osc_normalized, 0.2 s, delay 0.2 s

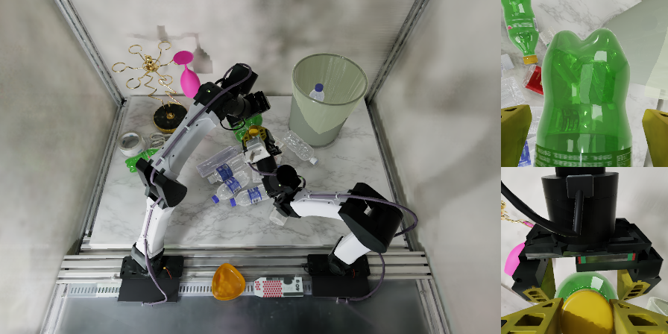R 334 -27 312, 90 32 29, 17 -88 45, 29. L 423 -24 288, 51 -35 -78, 18 -85 50, 80. Camera -166 -6 965, 50 -1 -87, -1 -100 1

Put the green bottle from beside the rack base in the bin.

[-0.034, -0.143, -0.067, -0.032, 0.213, -0.051, 0.54, -0.045, 0.062, 0.111, -0.008, -0.044, -0.137, -0.73]
